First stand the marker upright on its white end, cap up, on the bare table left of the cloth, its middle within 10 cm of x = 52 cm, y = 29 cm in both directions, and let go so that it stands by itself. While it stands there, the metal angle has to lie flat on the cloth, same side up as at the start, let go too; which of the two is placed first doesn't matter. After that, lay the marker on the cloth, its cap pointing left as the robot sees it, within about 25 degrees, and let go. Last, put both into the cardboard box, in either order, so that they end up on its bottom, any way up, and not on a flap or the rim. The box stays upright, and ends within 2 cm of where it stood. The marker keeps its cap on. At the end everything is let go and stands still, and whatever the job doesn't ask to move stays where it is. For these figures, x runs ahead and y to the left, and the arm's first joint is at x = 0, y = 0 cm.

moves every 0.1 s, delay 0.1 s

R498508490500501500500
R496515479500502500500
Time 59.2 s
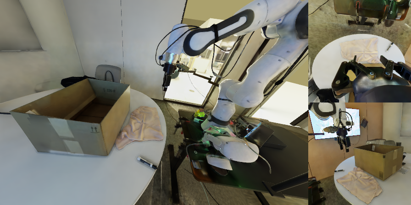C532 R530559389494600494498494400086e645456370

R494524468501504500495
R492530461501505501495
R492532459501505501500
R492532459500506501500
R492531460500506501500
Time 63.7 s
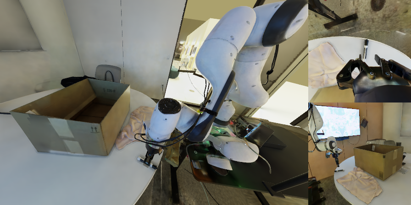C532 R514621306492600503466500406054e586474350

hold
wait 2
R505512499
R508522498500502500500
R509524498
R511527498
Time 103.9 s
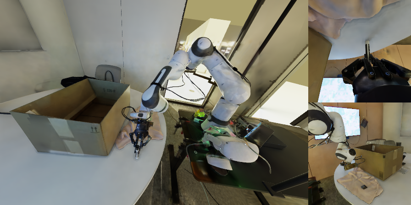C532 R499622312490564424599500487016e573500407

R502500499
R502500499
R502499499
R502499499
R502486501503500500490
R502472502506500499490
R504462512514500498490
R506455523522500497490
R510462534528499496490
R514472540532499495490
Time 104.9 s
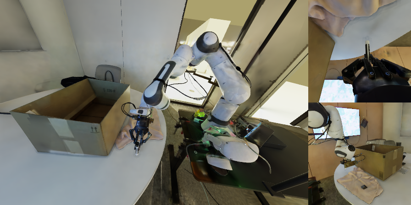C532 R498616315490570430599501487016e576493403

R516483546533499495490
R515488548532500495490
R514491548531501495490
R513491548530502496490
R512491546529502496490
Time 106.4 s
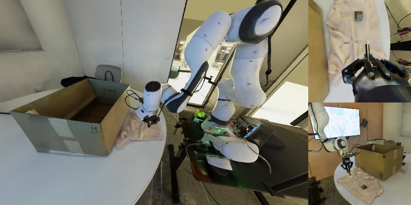C532 R514619365505595530600498490016e587471364

R497497541528502499490
R494510534524502500490
R492518527520502501490
R490522520516503501490
R488519515513503502490
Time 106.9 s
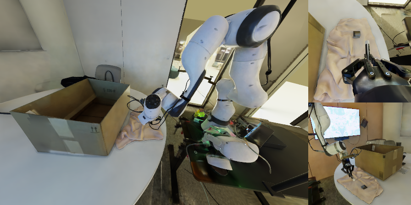C532 R517622379508584554599497490016e583474360

R485515509509502502490
R484510505507502503490
R484506502505502503490
R484503500504502504490
R485500499504501504490
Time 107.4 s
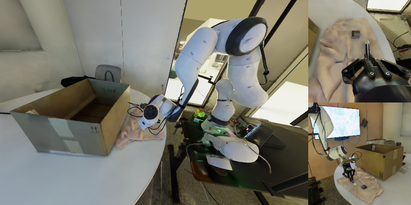C532 R518632383510578561599496489016e576482357

R485499499503501504490
R485500498503501504490
R485501497502502504490
R485501497502502504490
R485499497502501504490
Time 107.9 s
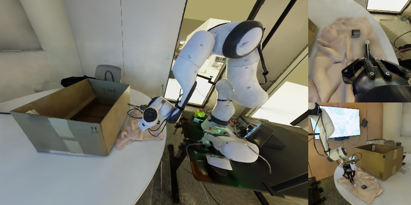C532 R518635384510577563599496489016e574484356

R485499497502501504490
R485499497502501504490
R485499497502501504490
R485498497501501504527
R485498497501502504527
R487499496501501503527
R491499497501501502518
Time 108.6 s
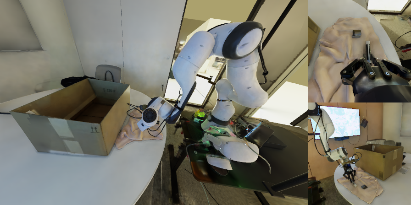C532 R516634384508577563599499489030e573484355

R496499497501501501509
R500498499
R503498500
R503498500
R503498500
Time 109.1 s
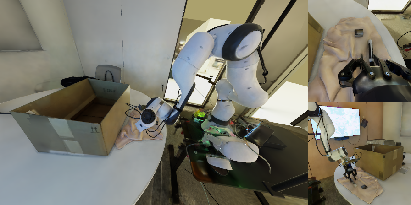C532 R514635383507577564599501488044e573486354

R503498500
R503498500
R503498500
R502499500
R502499499
R501499499
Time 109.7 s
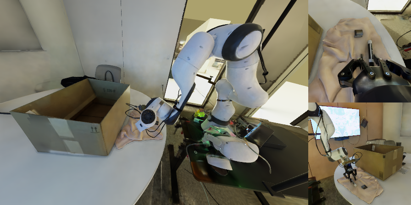C532 R514635383508576564599501488044e573485354

hold
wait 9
R501486500
R501474501
R498468513498499500504
R497466526497498500500
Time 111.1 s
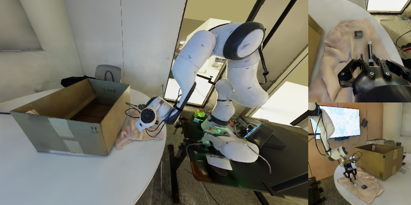C532 R514632383508576564599500488044e574484355

R498472532496498500500
R498482541495498500505
R496492544495498500505
R495499542495497501500
R495503532496496502500
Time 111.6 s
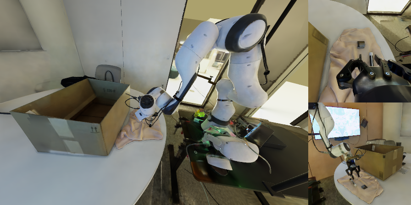C532 R512623395509578562599499488053e578478361

R495503527496496502505
R494503522496496502505
R494502520497496502500
R494502520497496502500
R494502518498496502500
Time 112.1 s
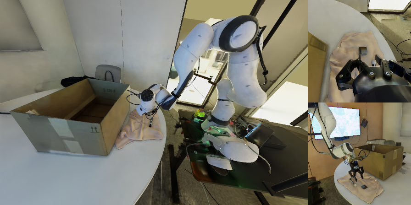C532 R511623403508580559599498488058e578478365

R494502515498496502500
R494502514498496502500
R493502513498496502500
R493502513498496502500
R493502512498496502500
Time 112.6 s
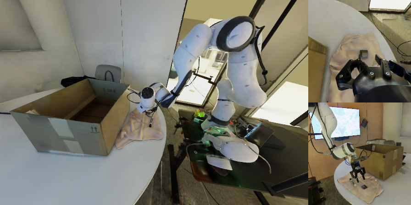C532 R510623408508581558599498489058e578478368

R493502510499497502500
R494501508499497502500
R493501506499497502500
R493501505499497502500
R493501505499497502500
R493501505499497502500
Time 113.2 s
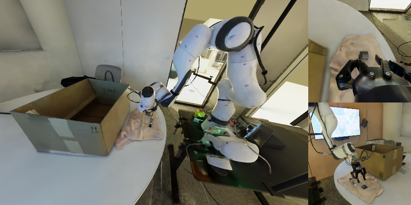C532 R510623410508581557599498490058e578478368

R494501505499497502500
R497501503
R499502501
hold
R501502498
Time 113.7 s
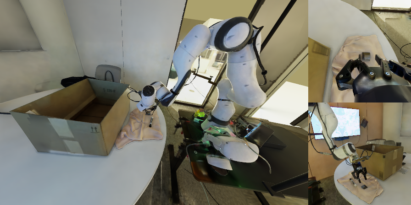C532 R508623412504582557600500493058e578478369

R502502499
R502502499
R502502499
R502502499
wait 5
R499509502
R500517505
R500521507
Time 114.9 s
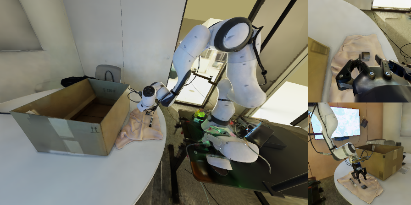C532 R509624411504582556600499493058e577479369

R499522508
R496519508
R493516507
R492513507
R492510507
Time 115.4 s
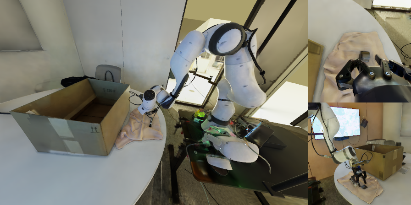C532 R511631412505583556600498494058e574482369

R492510506
R493510505
R493510504
R493508504
R493505504
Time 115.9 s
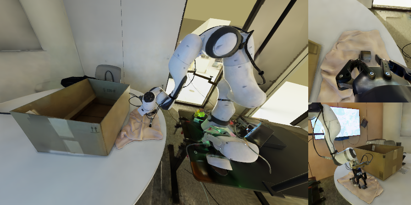C532 R510635413505583556600498494058e572485369

R493503504
R493501504
R493500504501501502460
R494501504501501501460
R497501503501501501460
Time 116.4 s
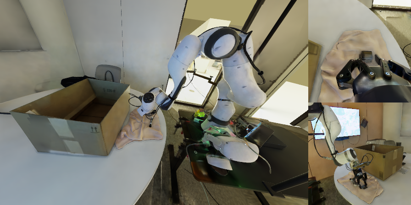C532 R509635413504582556600499493054e571486369

R499503501501501500460
R501503500500500500461
R501503500500500500461
R501503500500500499461
R501503500
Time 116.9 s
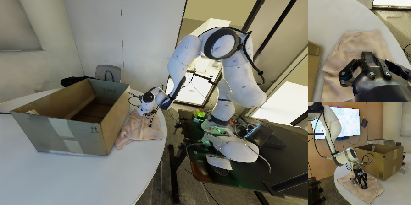C532 R508635414504582557600500493039e571486369

R501502499
R501502499
R501502499
R501502499
R501502499
R501502499
R501502499
R501502499
R501502499
R501502499
R501502499
R501502499
R501502499
R501502499
R501502499
R501502499
R501489499
R501475499
R496454495498500499490
R492433491496500499490
R488417485493499499490
R494430486494499499490
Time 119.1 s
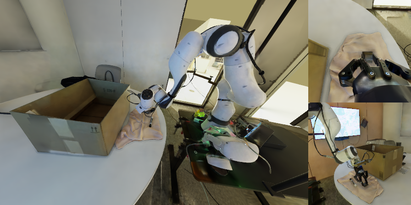C532 R506630414503582557600501493039e573484369

R497429483492499498490
R500431481491499497490
R498427477489499497490
R495420476489498497490
R492416476489498498490
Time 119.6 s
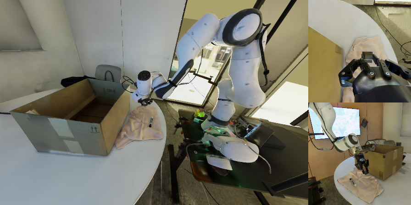C532 R497605408502587549600502493039e585472371

R491416476489497498490
R490418475488497498490
R485423474487497498490
R479427474487497498490
R474441475487497498490
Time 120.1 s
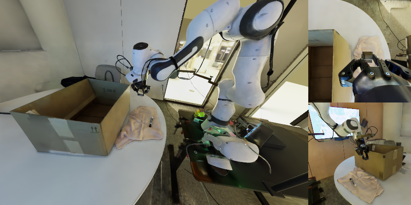C532 R490580402500592539600503493039e596465371

R470455477487497497490
R467466478487497497490
R461479479487497497490
R456488480487497497490
R453493480487497497490
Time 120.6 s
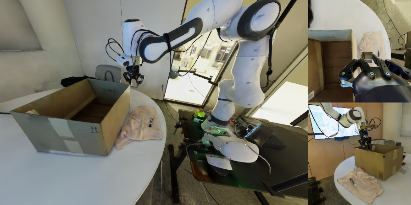C532 R476563395499596526600503493039e593467372

R465495483489497497490
R464495483489497498490
R462494482489496498490
R456492480487496498490
R466492482489496498490
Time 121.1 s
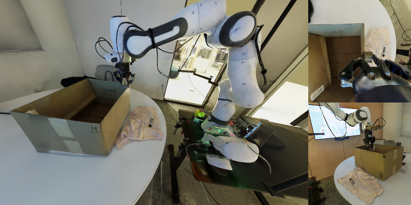C532 R463563393499598518600502493039e582475373

R464498483489496499490
R463504482489496499490
R458508480488496499490
R462518481488496499490
R466527483489496499490
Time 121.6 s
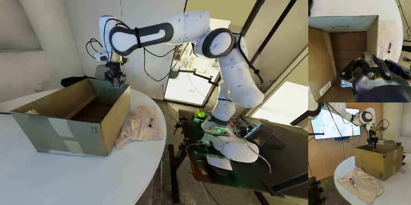C532 R449566389499600509600501492039e569489375

R472534485490496500490
R480537486492496500490
R487537487493496500490
R491536487494496501490
R493520487494496501490
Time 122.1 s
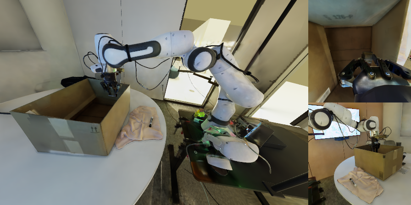C532 R441584388501600505600499492039e560505376

R494520488495496501490
R495523488495496502490
R494529488495496502490
R496522488495496501490
R498526489495496501490
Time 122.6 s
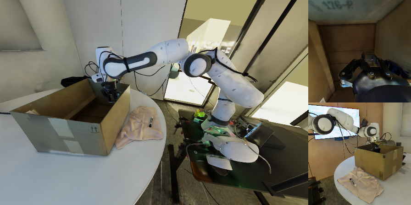C532 R440597388501600504600499492039e558512376

R497528489495496501490
R497532489495496501490
R497522489495496501490
R496525489495496501490
R495523490495496502490
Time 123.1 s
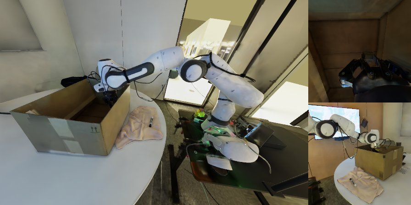C532 R440611387502600504600499493039e556518377

R494523490496496502490
R494522490496496502490
R494517490496497502490
R493512491496497502490
R493506491496497502490
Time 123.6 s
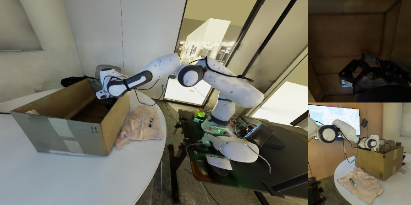C532 R440624387502600503600499493039e555524377

R493502491496497502490
R493500491496497502490
R494499491496497501490
R494499491496496501490
R494499491496496501490
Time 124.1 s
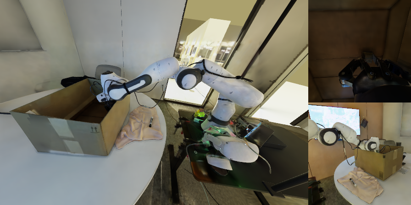C532 R440629387501600503600499493039e554528377

R495499491496496501490
R497499491496497501490
R498500491496497500490
R499500491496497500490
R499500491496497500490
R499500491497497500515
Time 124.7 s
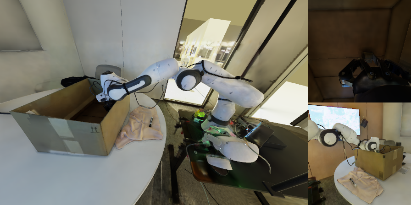C532 R439629387500600503600500493039e554530377

R499500491497497500515
R499499492497497500515
R499499493497497500509
R500498496
R500497498
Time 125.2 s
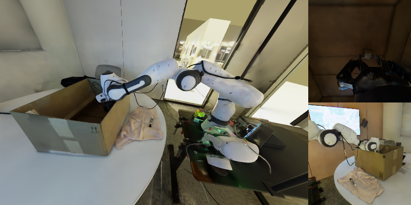C532 R439630385500600500600500496054e554530377

R500497500
R500497500
R500497500
R501497500
R501497500
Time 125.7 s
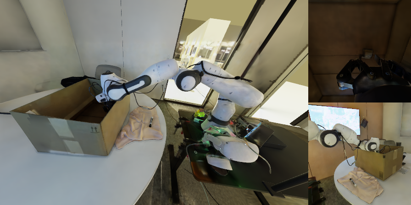C532 R438630385500600500600500496054e554531377

R501497500
R501497500
R501498500
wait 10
R501485500
R502472500
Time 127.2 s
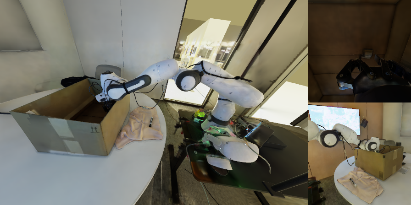C532 R438629385500600499600500496054e554530377

R503451500
R505436500
R508427499
R510424499
R512425499
